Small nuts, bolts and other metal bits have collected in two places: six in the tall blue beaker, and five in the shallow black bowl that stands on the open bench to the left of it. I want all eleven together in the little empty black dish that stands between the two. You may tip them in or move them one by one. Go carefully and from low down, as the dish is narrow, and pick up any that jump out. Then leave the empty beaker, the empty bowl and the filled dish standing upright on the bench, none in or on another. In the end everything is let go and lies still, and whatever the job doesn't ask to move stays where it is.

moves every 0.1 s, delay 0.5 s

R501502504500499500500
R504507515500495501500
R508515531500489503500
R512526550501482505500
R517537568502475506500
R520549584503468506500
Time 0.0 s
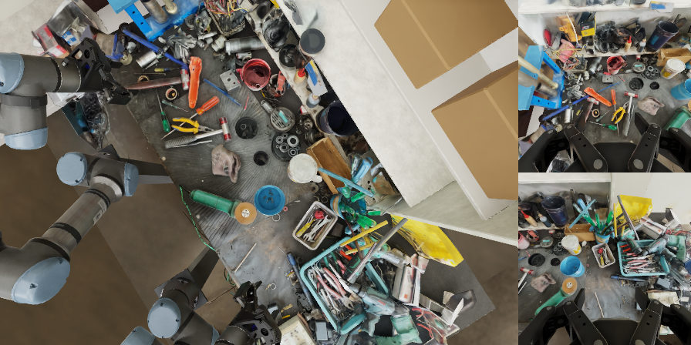C588 R505712176541588525552500414088 L408711328542587525551500414088

R523560595505462506500
R524570602508457505500
R524578603511454504500
R519562578509464503500
R517566573512464501500
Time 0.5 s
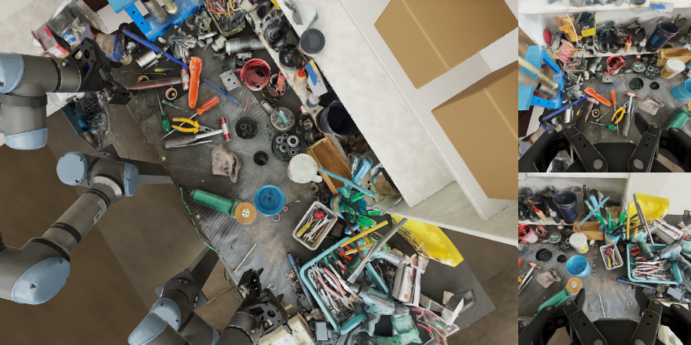C588 R507718187534589531563503422088 L408711328542587525551500414088

R515569568514463499500
R513576567517461498500
R511580563520460497500
R508579555521462495500
R504573544522465495500
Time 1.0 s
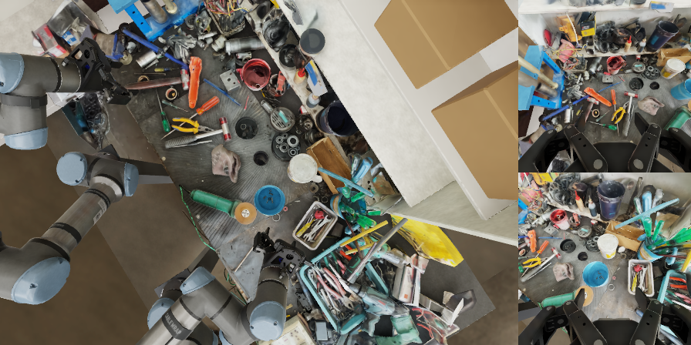C588 R514735214515587546587511452088 L408711328542587525551500414088

R502564534520470494500
R500552524518476495500
R499538515513483496500
R499525509509490497500
R499514504505494498500
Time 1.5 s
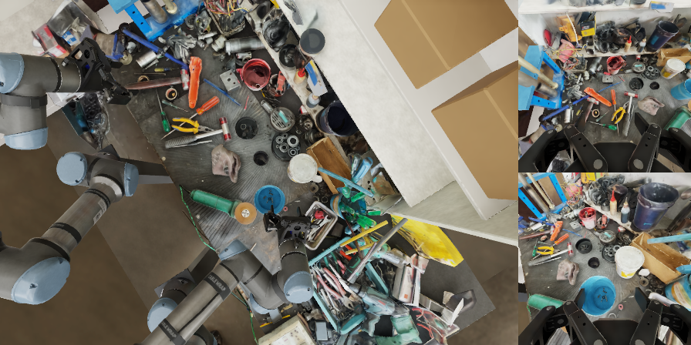C588 R518759236492577563599513496088 L408711328542587525551500414088

R499508502503497499500
R500504500
hold
hold
hold
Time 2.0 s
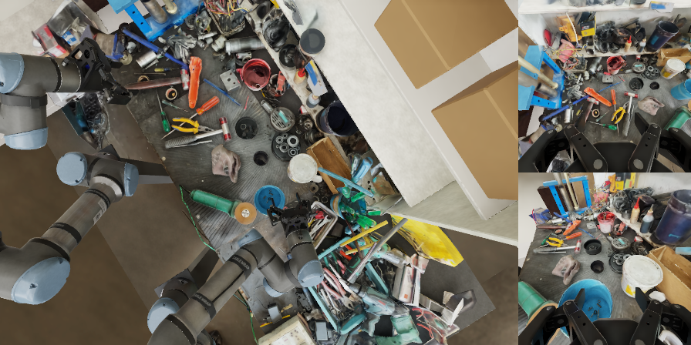C588 R519774243480567572598507521088 L408711328542587525551500414088

hold
hold
hold
hold
R499501500500500500460
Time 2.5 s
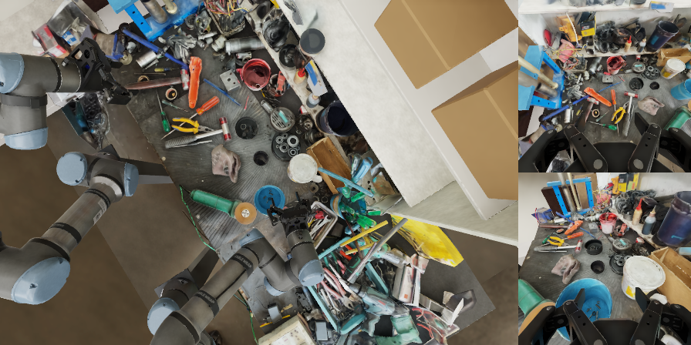C588 R519775243479565573597506523088 L408711328542587525551500414088

R499503499500500500460
R499507499500500500460
R499510499
R499510499500500500460
R500511499500500500464
R500511499500500500478
R500512499500500500478
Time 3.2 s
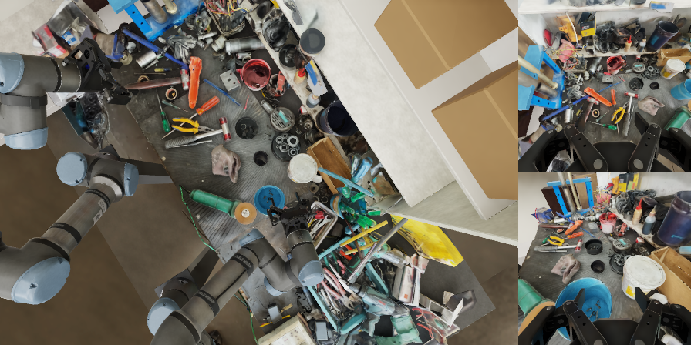C588 R519775243479565573597506523088 L408711328542587525551500414088

R500510500500500500486
R500509500
R500509500
R500508500
R500508500
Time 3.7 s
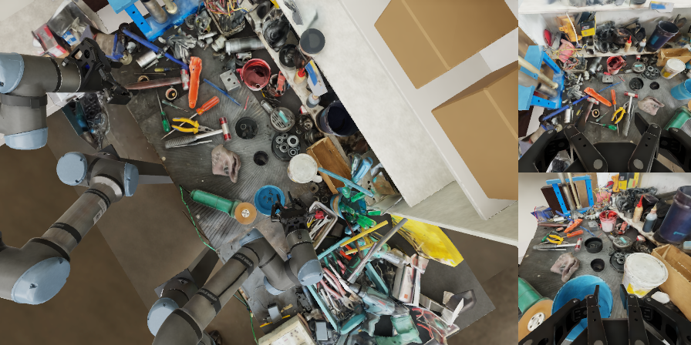C588 R518779243479565573597506523035 L408711328542587525551500414088

R500507500
R500506500
R500505500
R500505500
R500505500
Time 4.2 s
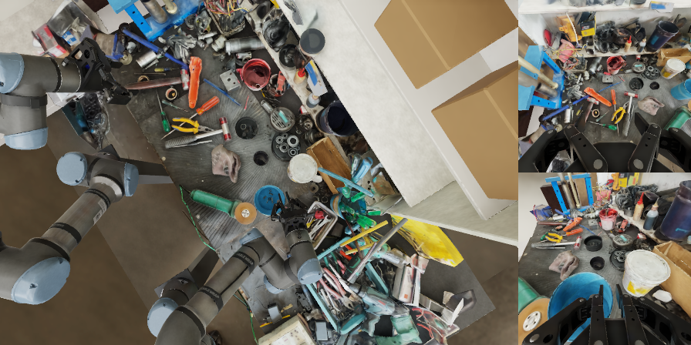C588 R518781243479565573597506523026 L408711328542587525551500414088

R500505500
R500505500
R500504500
R500504500
R500504500
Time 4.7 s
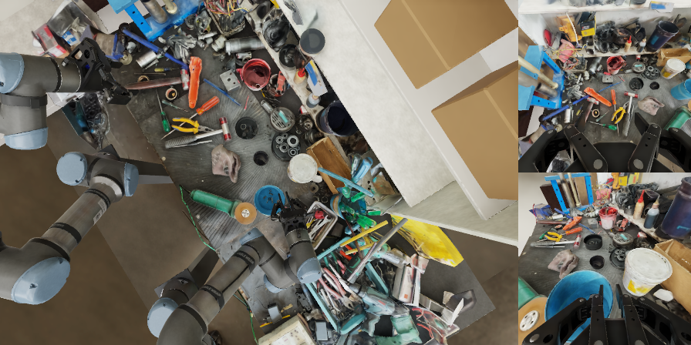C588 R518783242479565573597506523026 L408711328542587525551500414088

R500504500
R500504500
R500504500
R500504500
R500504500
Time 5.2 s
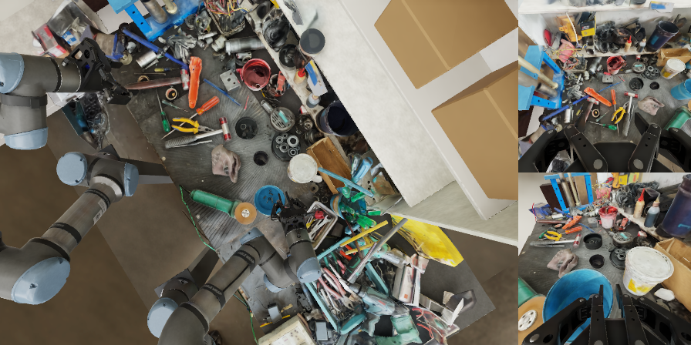C588 R518785242479565573597506523026 L408711328542587525551500414088

R500503500
R500502500500500500474
R500501500500500500474
R500500500500500500474
R500500500
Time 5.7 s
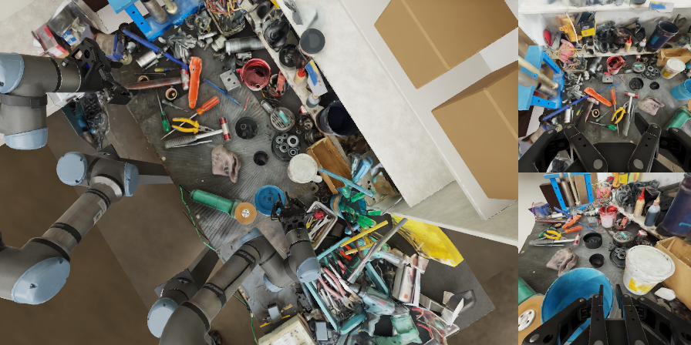C588 R518786242479565573597506523026 L408711328542587525551500414088

R500500500500500500485
R500500500500500500493
R500500500500500500493
R500500500500500500493
hold
